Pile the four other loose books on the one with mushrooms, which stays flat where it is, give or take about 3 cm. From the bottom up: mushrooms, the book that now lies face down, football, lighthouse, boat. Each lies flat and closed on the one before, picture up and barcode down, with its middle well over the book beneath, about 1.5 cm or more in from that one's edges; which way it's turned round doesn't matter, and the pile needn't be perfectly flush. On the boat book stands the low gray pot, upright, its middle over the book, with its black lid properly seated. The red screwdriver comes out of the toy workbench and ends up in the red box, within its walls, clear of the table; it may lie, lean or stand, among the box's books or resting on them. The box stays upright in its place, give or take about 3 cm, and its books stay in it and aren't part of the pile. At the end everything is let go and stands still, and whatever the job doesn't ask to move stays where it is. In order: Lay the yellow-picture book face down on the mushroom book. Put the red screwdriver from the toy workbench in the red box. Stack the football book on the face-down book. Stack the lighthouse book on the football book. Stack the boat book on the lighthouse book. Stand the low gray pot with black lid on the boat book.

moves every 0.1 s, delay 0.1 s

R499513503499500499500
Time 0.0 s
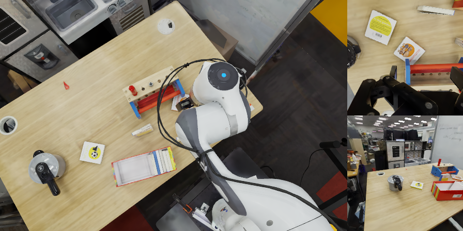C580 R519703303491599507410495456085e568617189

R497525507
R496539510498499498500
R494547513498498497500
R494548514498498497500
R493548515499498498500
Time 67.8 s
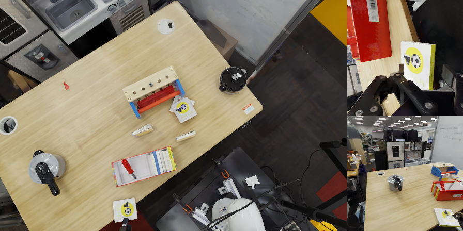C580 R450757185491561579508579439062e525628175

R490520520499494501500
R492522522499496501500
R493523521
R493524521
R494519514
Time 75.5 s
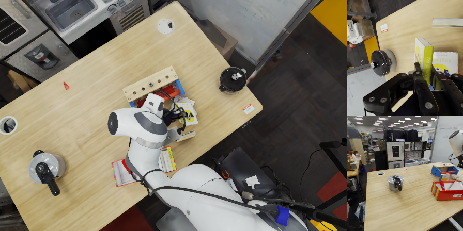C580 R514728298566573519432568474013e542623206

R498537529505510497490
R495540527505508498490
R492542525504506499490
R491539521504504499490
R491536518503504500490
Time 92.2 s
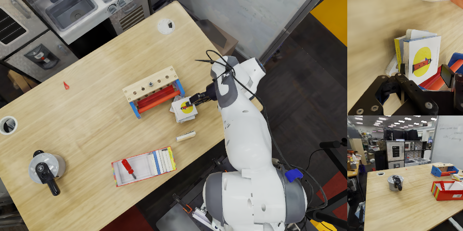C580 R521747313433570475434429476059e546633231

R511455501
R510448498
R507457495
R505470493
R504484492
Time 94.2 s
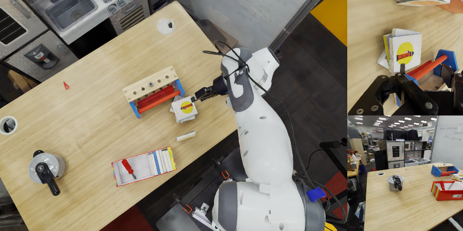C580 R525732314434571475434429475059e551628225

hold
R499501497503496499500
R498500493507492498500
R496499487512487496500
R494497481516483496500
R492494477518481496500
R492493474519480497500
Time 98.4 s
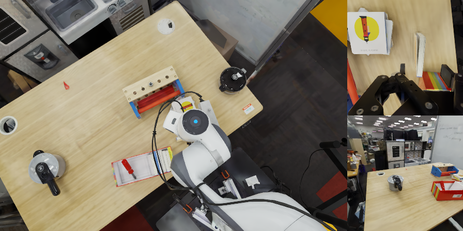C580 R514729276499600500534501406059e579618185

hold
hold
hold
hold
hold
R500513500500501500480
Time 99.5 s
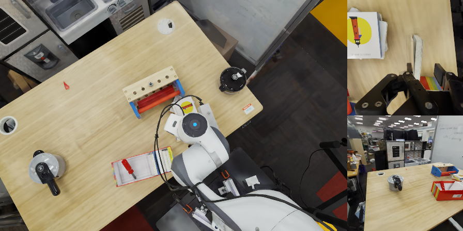C580 R515739274501600500534499406039e576618187

R497529506
R497518506
R496510505500501502462
R495506505501501503462
R495504505501501503465
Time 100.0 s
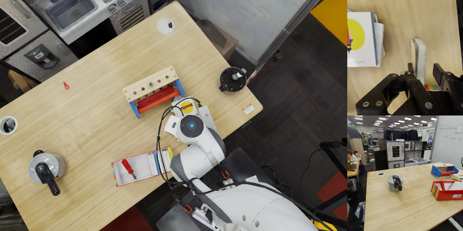C580 R516745275502600499534499406026e572617191

R495505505500501503475
R496505503500500502485
R497505502500500501488
R497494501500500500488
R497483500500500500488
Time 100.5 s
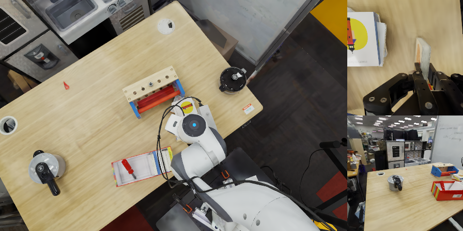C580 R515745276500600500533500406013e572617190

R497468500
R498454500
R500446499
R501444497
R502457495
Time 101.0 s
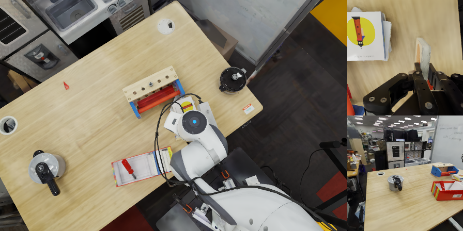C580 R514735277499600500534500406013e575618188

R502471495
R503482495
R504488495
R504489496
R503489496
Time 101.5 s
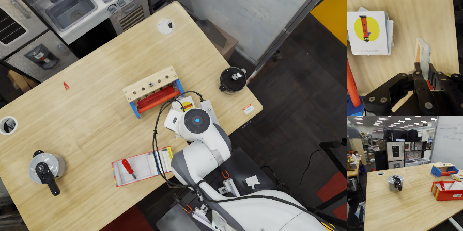C580 R514730277498600500534501406013e578618185

R503489497
R503491499
R504495500
R505498501
R504501501
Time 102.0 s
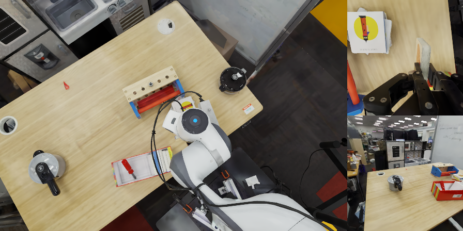C580 R514727276500600500534500406013e579618184

R502502501
R500502500
R499502499
R499502499
R500502500
R500502500
R500502500
R500502500
R500502500
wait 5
R500500505499504502490
R500500509497508504490
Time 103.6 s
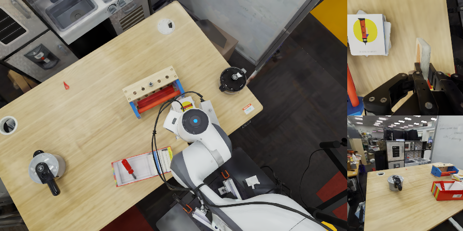C580 R515728276500600500533500406013e579618184

R500499514495515507490
R499499518492520510490
R499498522491522511490
R498498524491523511490
R498497525490524510490
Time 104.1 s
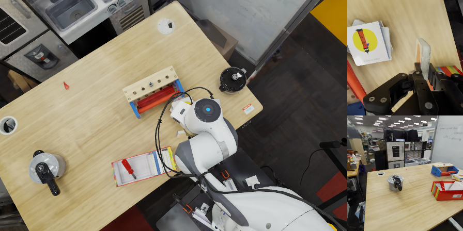C580 R517728280490599493512494401013e577618187

R497497524490524510490
R497497524488524509490
R497497523487523509490
R497496522486523508490
R497496522486522508490
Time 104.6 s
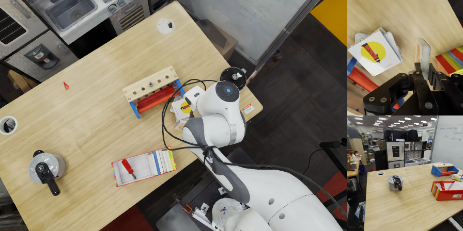C580 R517728288475596486483481403013e573618193

R497495522485522508490
R498495523484522508490
R498495523483521507490
R498495524483521507490
R497495525483520506490
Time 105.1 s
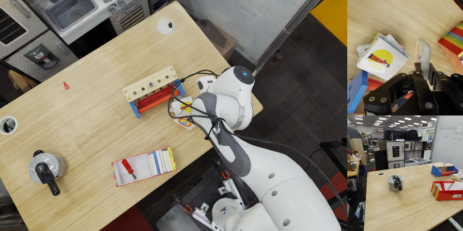C580 R518728294461590478459462417013e566619201

R496495525482520506490
R496495525482520506490
R496495525481519506490
R497495526481519506490
R497496526480519506490
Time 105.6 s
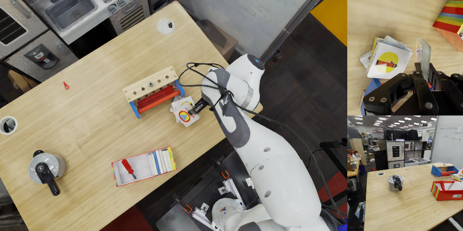C580 R519728301449581471443443440013e558621212

R496499527481517505490
R495503527482516505490
R493512524487511504490
R491521521491507503490
R491523516495503502490
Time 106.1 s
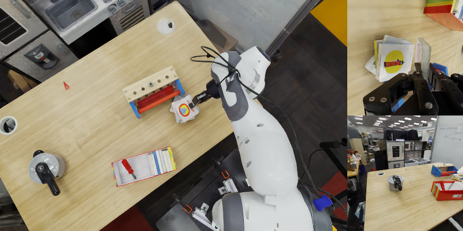C580 R520732308439573468437431464013e552627223

R490523513497501502490
R490512509499500503490
R491504508500499503490
R491502507501499503490
R491502506
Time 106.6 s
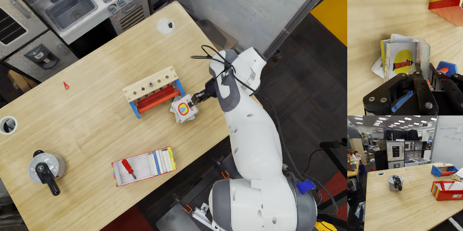C580 R519737309439572466436430468013e548630228

R492502506
R492502506
R492509505501499502540
R493515503501499501540
R495522500500499500540
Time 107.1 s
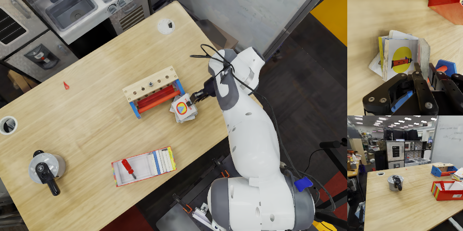C580 R517739310438571466437429467024e547631230

R497524500501499500535
R505515504501500500526
R513505509501500501517
R518495512502501501508
R522490514
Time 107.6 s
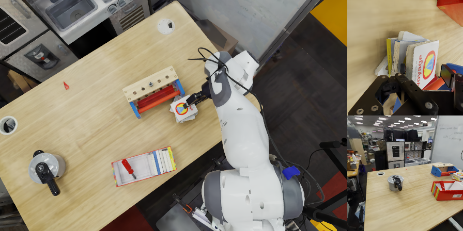C580 R518746311438571466437429467059e546634233

R519476510
R515463506
R511451503
R510444499
R508454496
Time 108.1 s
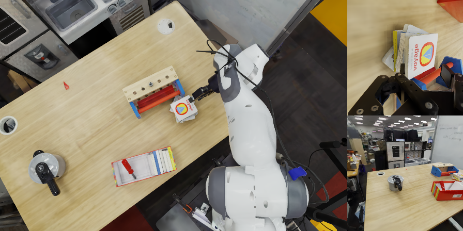C580 R523737316437570467439429466059e548634234

R507467493
R506480491
R506489491497500498500
R505491491497500498500
R505491491497500498500
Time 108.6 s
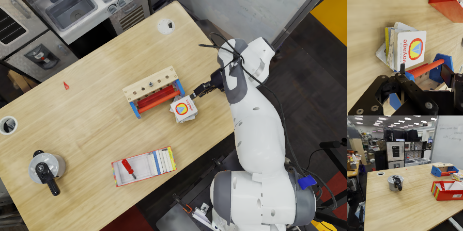C580 R524731316437571467439429465059e550632232

R504491493
R503492496
R501494497
R499497498
R498500498
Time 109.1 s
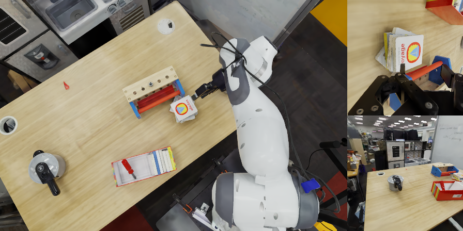C580 R525728315438571466438429467059e551631231

R498502499
R499503499
R500503499
R500503499
R501503500
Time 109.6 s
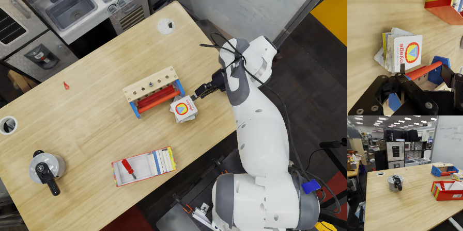C580 R524729315438571466438429467059e551631230

R500502501
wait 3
R503502503505496500500
R506503505508493499500
R511505507513487498500
R514505509517483497500
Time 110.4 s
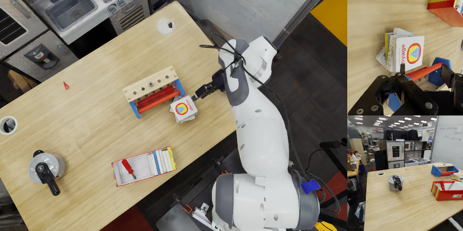C580 R526730315440573466439431461059e550631230

R516504510520480497500
R516502511521479497500
R516501511520478498500
R515501510520478498500
R516502509519477498500
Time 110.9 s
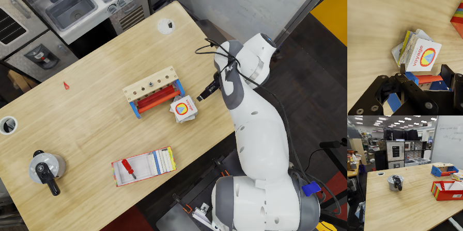C580 R532732319452582471450446432059e550630229

R515503509519477497500
R515504507518476497500
R514504507518476497500
R513503506517475497500
R513503506517475496500
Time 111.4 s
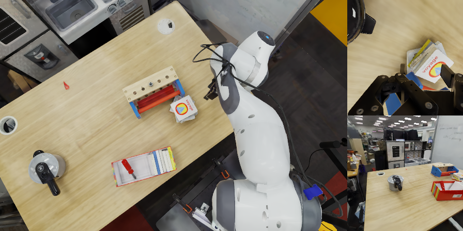C580 R539735323464591477470466411059e550629227

R513503506516475496500
R513503506515474496500
R513503506514474496500
R513503506514474495500
R513503506513473495500
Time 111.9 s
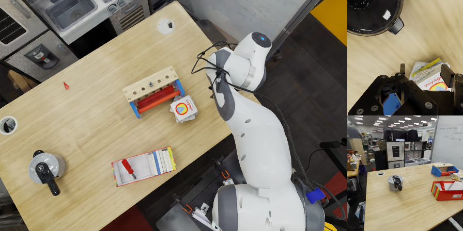C580 R545737326477596484497483401059e551628225

R512503506512473495500
R512502506511473494500
R513503506511473494500
R513503506510473493500
R512503505509474493500
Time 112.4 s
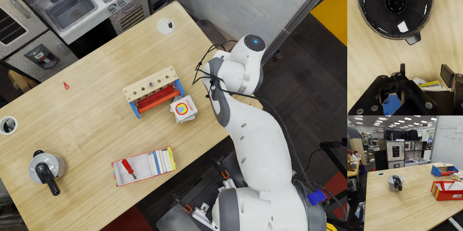C580 R552739329491599492528495404059e551627224

R507501503507480496500
R505500503506482497500
R505500503505484497500
R506500503505484496500
R505500502505486497500
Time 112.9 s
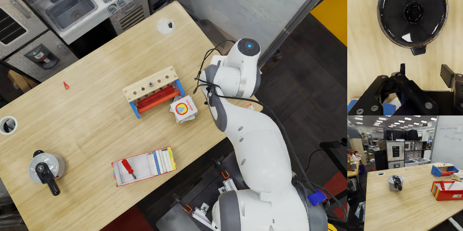C580 R556740331500600497548498413059e551627223

R504500502505486497500
R505500502505486497500
R504499501504487498500
R501498500503491499500
R499497499502494501500
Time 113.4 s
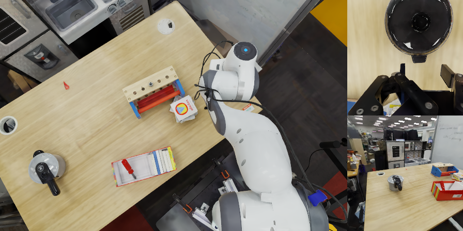C580 R558741333505600502560498420059e552626222

R498497498501496501500
R498497498501497501500
R498497498
R498498499
R499498499
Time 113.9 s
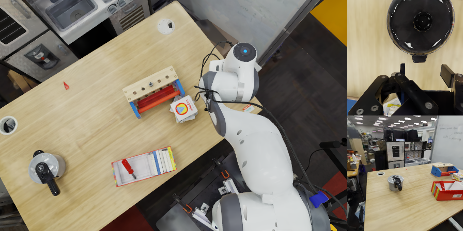C580 R557740332505600503562499422059e552626221

hold
R502500500
R502501500
hold
hold
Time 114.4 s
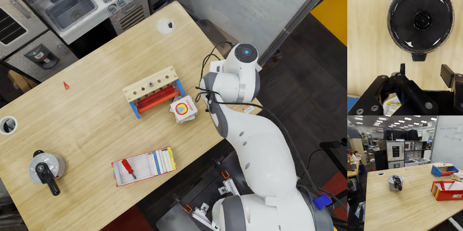C580 R558740332504600503563500422059e553625221

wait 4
R500510501500499500500
R499520501500498500500
R499525501
R499527502
R500527504
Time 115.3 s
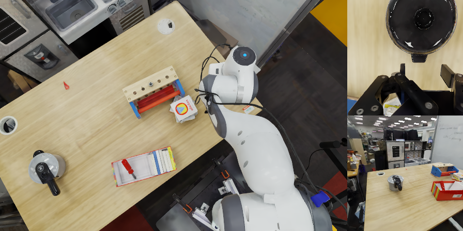C580 R558745331505600503564499424059e552626222

R500525505
R500524505
R500524505
R500518505
R499512504
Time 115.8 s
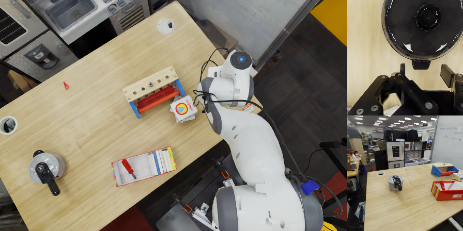C580 R558752332505600503565499424059e550628225

R499507504
R498503504
R498502504500500502460
R498502504500500502460
R498501504500500501460
